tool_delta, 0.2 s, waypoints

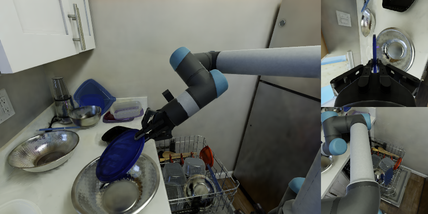R -56 288 406, -80 58 -18, 56 82 13, 13. Camera 534, 0 41 91, 100 -1 0

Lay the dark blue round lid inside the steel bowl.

R501525522502500501488
